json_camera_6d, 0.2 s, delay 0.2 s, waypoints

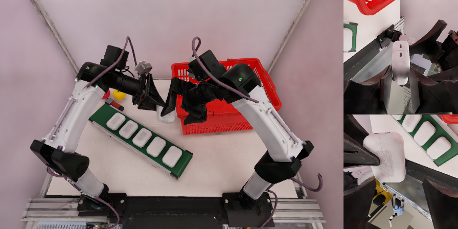R 12 5 614, -58 25 78, 81 31 50, 87. L -39 -38 641, 86 25 44, 50 -46 -73, 28. Camera 872, -2 -56 -83
{"right": {"position": [0.012, 0.005, 0.614], "rotation": [0.117, -0.917, 0.382, 0.807, 0.311, 0.501], "gripper": 0.087}, "left": {"position": [-0.039, -0.038, 0.641], "rotation": [-0.023, -0.851, 0.525, 0.503, -0.463, -0.729], "gripper": 0.028}}

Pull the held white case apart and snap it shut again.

{"right": {"position": [0.039, 0.005, 0.601], "rotation": [0.069, -0.894, 0.443, 0.600, 0.392, 0.698], "gripper": 0.087}, "left": {"position": [-0.032, -0.025, 0.641], "rotation": [-0.004, -0.836, 0.549, 0.316, -0.521, -0.793], "gripper": 0.000}}
